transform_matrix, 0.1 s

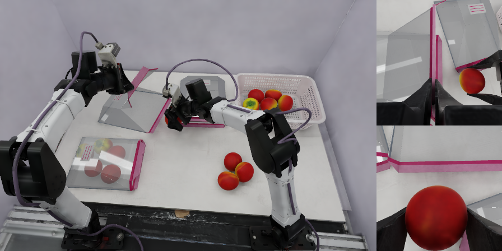R 423 57 97, 30 77 -56, 93 -36 0, 69. L 465 202 242, 74 -45 -50, -34 -89 31, 3. Camera -129 -27 838, 57 3 -82, 1 -100 -3
right matrix: 0.204 0.932 0.300 0.423 0.524 -0.363 0.770 0.057 0.827 0.000 -0.563 0.097; gripper: 0.069
left matrix: 0.584 -0.336 0.739 0.465 0.062 -0.889 -0.453 0.202 0.809 0.311 -0.499 0.242; gripper: 0.003

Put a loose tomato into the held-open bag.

right matrix: 0.160 0.932 0.326 0.458 0.404 -0.363 0.840 0.090 0.901 -0.003 -0.435 0.104; gripper: 0.035
left matrix: 0.585 -0.336 0.738 0.465 0.062 -0.889 -0.454 0.202 0.808 0.312 -0.499 0.242; gripper: 0.000
